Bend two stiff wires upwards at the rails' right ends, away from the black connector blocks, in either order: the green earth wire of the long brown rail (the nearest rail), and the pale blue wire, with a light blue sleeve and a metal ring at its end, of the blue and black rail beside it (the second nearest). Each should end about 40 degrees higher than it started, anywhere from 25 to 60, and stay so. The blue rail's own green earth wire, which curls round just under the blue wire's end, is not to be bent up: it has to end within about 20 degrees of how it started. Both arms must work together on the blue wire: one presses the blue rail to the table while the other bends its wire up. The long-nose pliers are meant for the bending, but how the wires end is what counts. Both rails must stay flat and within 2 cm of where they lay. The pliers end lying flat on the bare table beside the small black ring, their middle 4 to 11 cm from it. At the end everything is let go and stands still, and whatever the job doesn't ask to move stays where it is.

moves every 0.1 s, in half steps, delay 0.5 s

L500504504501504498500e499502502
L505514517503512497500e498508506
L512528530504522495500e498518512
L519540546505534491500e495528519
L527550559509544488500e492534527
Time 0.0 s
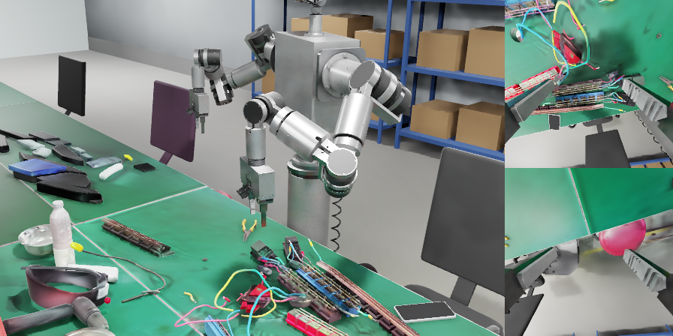C520 R450660808501600497464503593078e466616863 L509660595503600501466500594078e560614574

L534556570511552487500e495540532
L539560580514558486500e495544537
L545560587517562487500e498546540
L552558591521564489500e501548543
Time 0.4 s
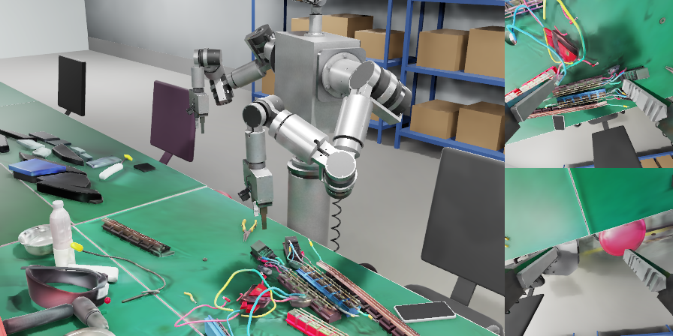C520 R450660808501600497464503593078e466616863 L512665601508600502482499598078e559618577

L557554594521566489500e502546546
L559548594523564489500e504544548
L558540592525562490500e505542549
L556534587526558493500e508538548
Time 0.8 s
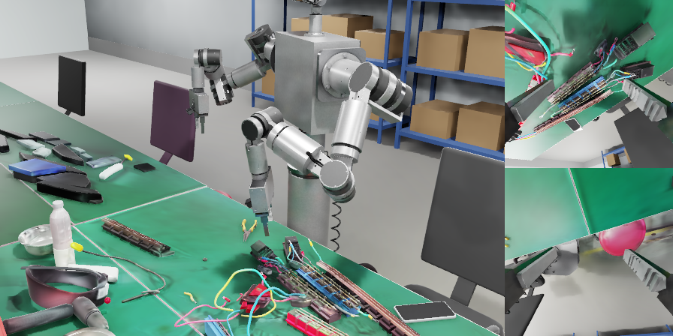C520 R450660808501600497464503593078e466616863 L520678617520598506526489596078e558626584

L552526579524550494500e509534544
L547520569521544495500e509528540
L539514557518536496500e508522531
L527508542515526499500e507516522
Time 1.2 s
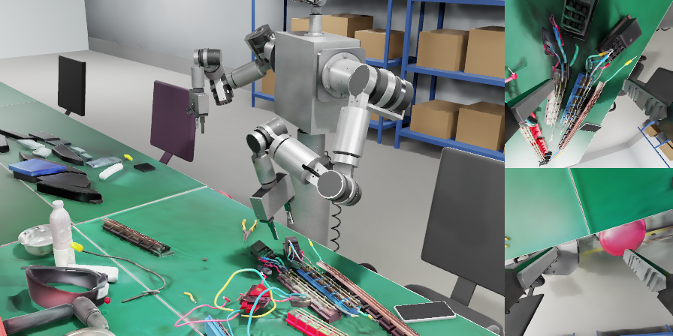C520 R450660808501600497464503593078e466616863 L531687634530595510563473573078e559635593

L516504525509514499500e506510513
L507502511e502504505
hold
hold
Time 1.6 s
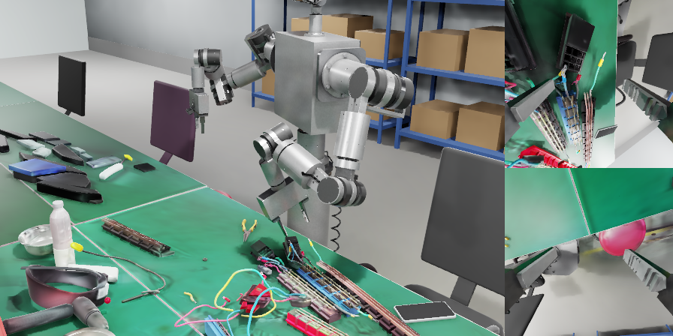C520 R450660808501600497464503593078e466616863 L542692651539591513584459536078e560641602

hold
hold
R499502497e500502500
R493508491497502501500e503504499
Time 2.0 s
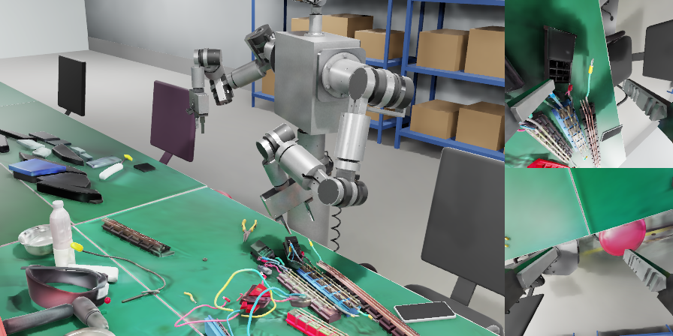C520 R450660808501600497464503593078e466616863 L544693654540591513586458528078e561643604

R485514482494506504500e505508498
R479522475493508506500e506512496
R473530469493508508500e508516495
R465536462490510511500e512520492
R460540458489510513500e514524492
R455544456488510515500e517526489
R451548454487510519500e519530490
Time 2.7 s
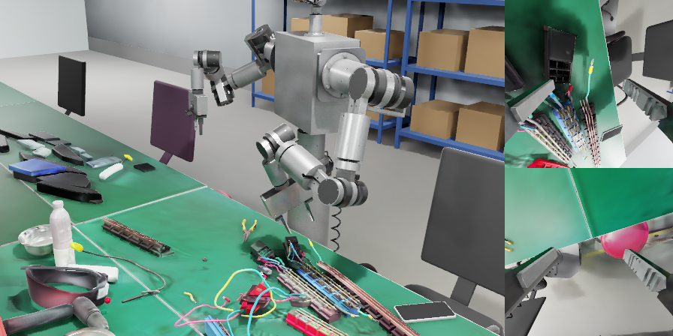C520 R447662805498600494467505594078e467618863 L544693654540591513586458529078e561643604

R450550452488508521500e523532489
R450552452487504523500e524534487
R452552450488502526500e529534490
R457550450490498528500e530534488
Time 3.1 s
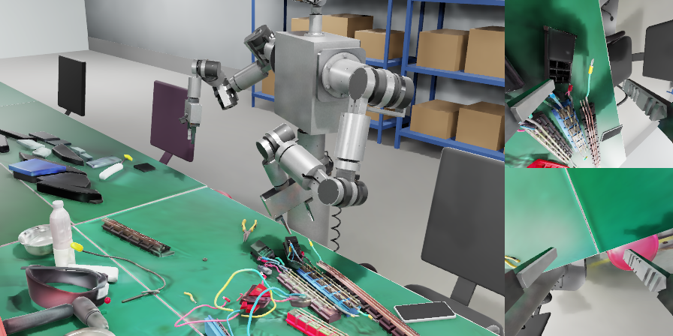C520 R439671796488598486473510596078e470622861 L544693654540591513586458529078e561643604

R464546446490492528500e535536487
R474542444490488528500e538536489
R489538438489484530500e542534490
R503536433491480531500e544534491
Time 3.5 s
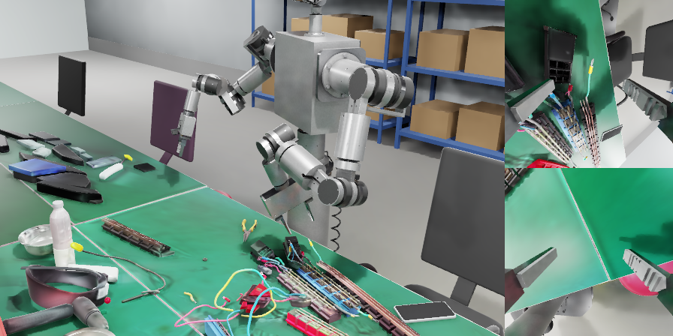C520 R429680787473594479475514596078e474628859 L544693654540591513586458529078e561643604

R522534427492474529500e547532489
R542530422492468529500e548530490
R562528418492464527500e550528491
R580526416492462523500e550526491
